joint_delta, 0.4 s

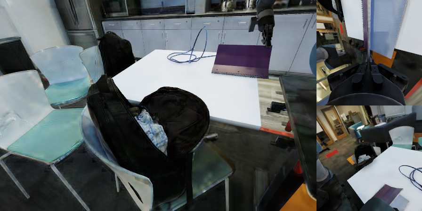R joints -256 -46 72 -67 -92 -81, 248 -480 114, -21 73 -65, 0 -67 -74, 5. Camera 381 532 369, 40 -71 -57, -89 -44 -8

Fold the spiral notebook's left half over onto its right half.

R494543467515506492495
